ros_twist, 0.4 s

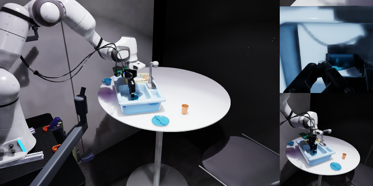R 637 9 71, -2 -10 -99, 41 91 -10, 55. Camera 39 -903 673, 51 71 -48, 81 -58 0

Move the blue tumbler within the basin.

twist: {linear: {x: 0.000, y: 0.001, z: 0.000}, angular: {x: -0.01, y: 0.00, z: 0.00}}
gripper: {position: 0.068}
